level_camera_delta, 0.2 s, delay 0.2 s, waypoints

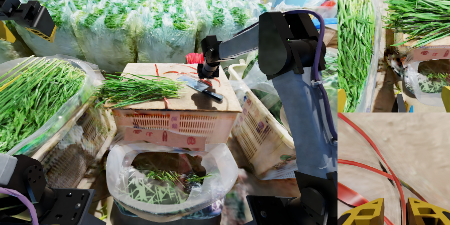R 197 375 671, 9 75 66, 99 -1 -12, 19. L -334 98 365, 3 89 45, 100 -2 -5, 93. Camera 404, 0 69 72, 100 0 0

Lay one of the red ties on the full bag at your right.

R504504500499499501490
